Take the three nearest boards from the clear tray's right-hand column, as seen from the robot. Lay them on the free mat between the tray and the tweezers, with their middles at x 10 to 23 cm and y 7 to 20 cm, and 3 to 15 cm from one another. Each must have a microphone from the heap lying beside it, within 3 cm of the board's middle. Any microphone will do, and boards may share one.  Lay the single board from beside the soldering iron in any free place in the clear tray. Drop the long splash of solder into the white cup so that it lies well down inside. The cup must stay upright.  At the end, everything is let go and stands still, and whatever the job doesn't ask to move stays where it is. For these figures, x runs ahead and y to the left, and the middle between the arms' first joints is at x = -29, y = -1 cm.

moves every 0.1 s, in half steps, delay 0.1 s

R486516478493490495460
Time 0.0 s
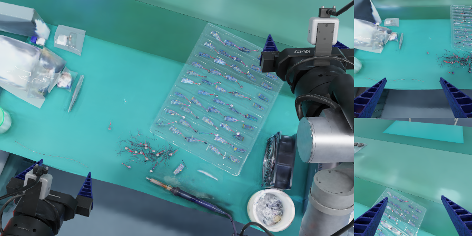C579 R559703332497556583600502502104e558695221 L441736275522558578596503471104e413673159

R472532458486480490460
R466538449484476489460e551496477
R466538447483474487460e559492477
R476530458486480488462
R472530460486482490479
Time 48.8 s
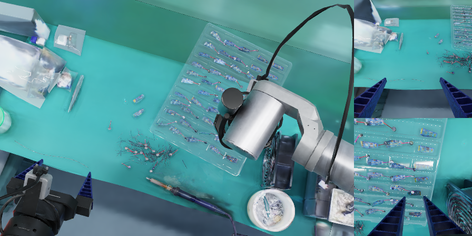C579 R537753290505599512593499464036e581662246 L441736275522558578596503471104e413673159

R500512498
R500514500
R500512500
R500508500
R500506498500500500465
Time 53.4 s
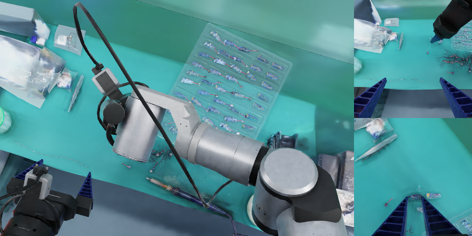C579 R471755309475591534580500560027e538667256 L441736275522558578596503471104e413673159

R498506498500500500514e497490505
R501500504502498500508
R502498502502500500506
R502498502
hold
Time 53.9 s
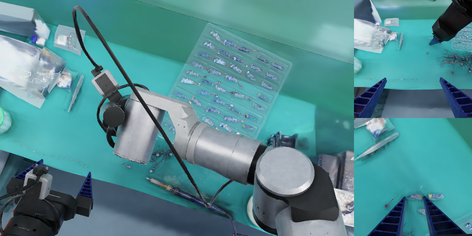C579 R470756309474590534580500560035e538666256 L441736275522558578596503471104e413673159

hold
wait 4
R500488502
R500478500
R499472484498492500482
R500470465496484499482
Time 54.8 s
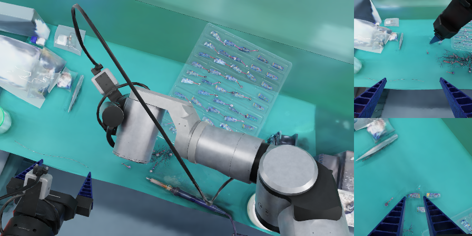C579 R471753308475591534579499561031e539665257 L441736275522558578596503471104e413673159

R501470447495478497490
R500472435495476495500
R502482443497480496500
R502492443497478496500
R504498434495476495500
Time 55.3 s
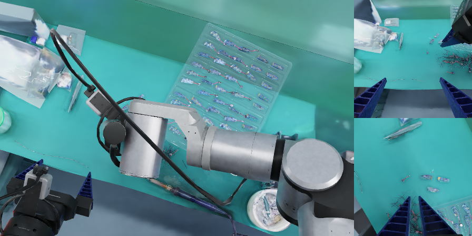C579 R472747296473593526567499574018e546662258 L441736275522558578596503471104e413673159

R503500436495480497500
R503504449498484498500
R504508457497486496500
R503508463495488497500
R503506471498490498500
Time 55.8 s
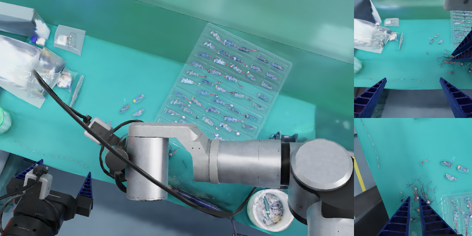C579 R473748283472594519555499584018e550661258 L441736275522558578596503471104e413673159

R502506477498492498500
R502506479498494498500
R501506482498494500500
R501506482
R501506484500496498500
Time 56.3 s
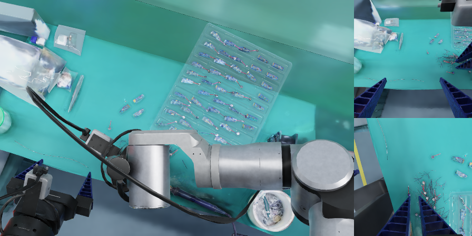C579 R473749278472595516549500587018e551662258 L441736275522558578596503471104e413673159

R499506484498494498500
R498504488
R497500492
R499500496
hold
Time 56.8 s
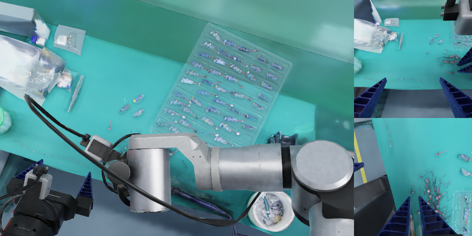C579 R473750276472595515547500588018e551662258 L441736275522558578596503471104e413673159

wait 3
R495510497
R493518495
R493520495
R496516499
R498514498
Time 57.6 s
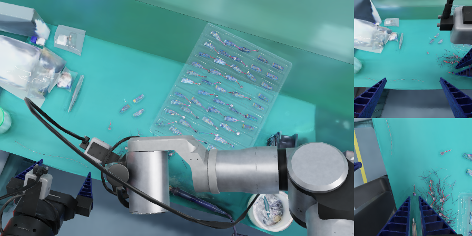C579 R473753275472595514547500588018e550664257 L441736275522558578596503471104e413673159

R498510498
R498510498
R498510500
R498510500
R498508500
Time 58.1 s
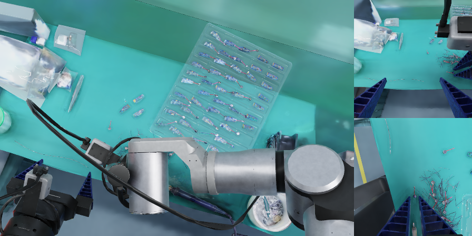C579 R473755275472595514547500588018e549665256 L441736275522558578596503471104e413673159

R498504498502498500482
R498500498502498500482
R497500496500500500494
hold
hold
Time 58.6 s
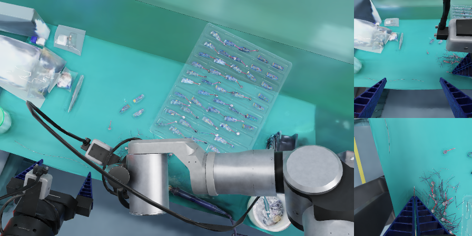C579 R472756275472595515547499588005e549665256 L441736275522558578596503471104e413673159

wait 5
R500492500
R500482500
R502472522500508502496
R506468544502514502496
R507472564502520502496
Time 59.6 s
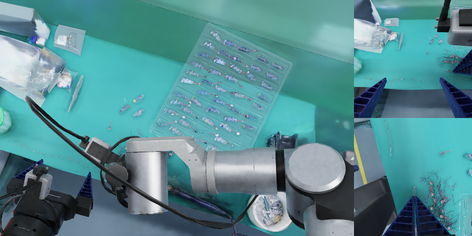C579 R472753276472595516549500587005e549664257 L441736275522558578596503471104e413673159

R507478574502524502496
R510482576502524502496
R507490572502524502496
R507500574503524504496
R506504568503522504496
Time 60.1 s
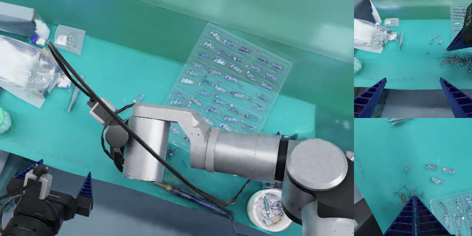C579 R475749294475594523566500575005e547661258 L441736275522558578596503471104e413673159

R506502542502514502496
R501508530502510500496
R502514532502510502496
R504514534502510502496
R505512528500510500496
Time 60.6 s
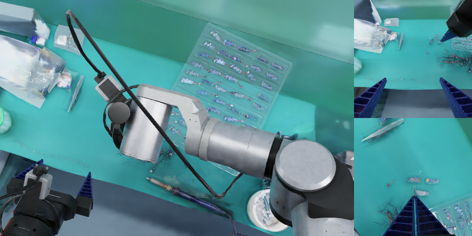C579 R476751304477593527575499566005e543662258 L441736275522558578596503471104e413673159

R502510520500508500496
R501506516500506502496
R500508512
R500512510500504500496
R501512508
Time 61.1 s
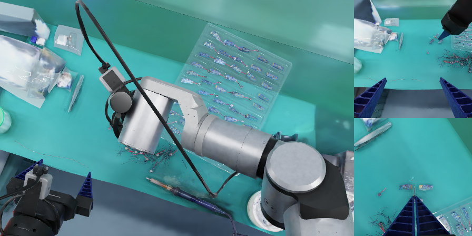C579 R476754308478593528578499562005e540663257 L441736275522558578596503471104e413673159

R501512508
R503510506
R500504502500502500514
R500502500500502500508
R500500500500500500505
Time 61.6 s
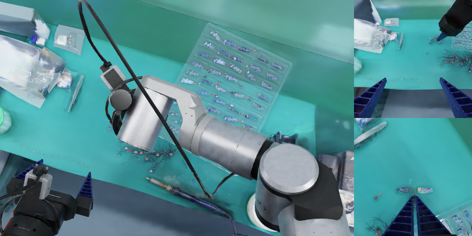C579 R476756309479593529579499561011e539664257 L441736275522558578596503471104e413673159

hold
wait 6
R502482498
R503462495
R508438486502500502527
R516426475502500502527
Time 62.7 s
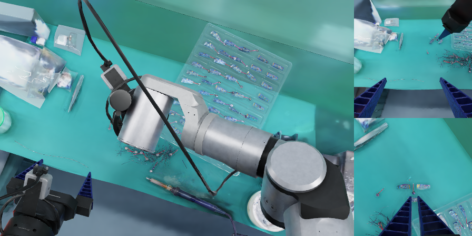C579 R478751308479594529580499560019e542662258 L441736275522558578596503471104e413673159

R515432473500498502515
R508442476
R504468489
R498488498
hold
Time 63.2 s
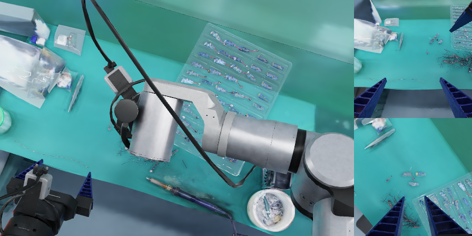C579 R481739303478593529579500561039e551657260 L441736275522558578596503471104e413673159

hold
hold
hold
hold
hold
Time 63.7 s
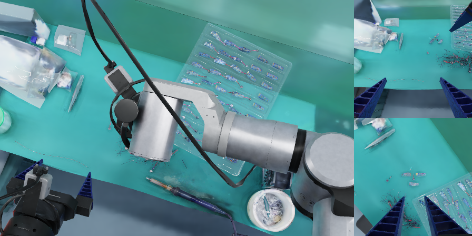C579 R481739303478593529579500561039e551656260 L441736275522558578596503471104e413673159

hold
hold
hold
hold
hold
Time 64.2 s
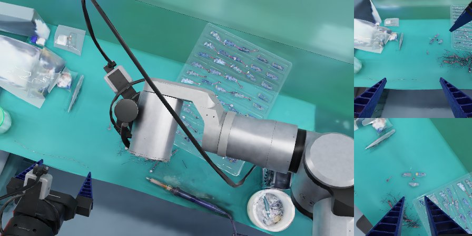C579 R481739303478593529579500561039e551656260 L441736275522558578596503471104e413673159

hold
hold
hold
hold
hold
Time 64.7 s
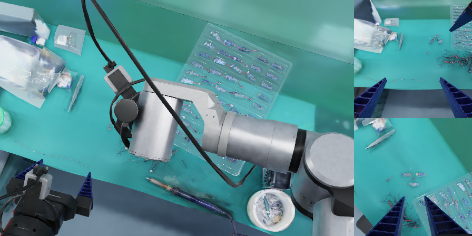C579 R481739303478593529579500561039e551656260 L441736275522558578596503471104e413673159

done
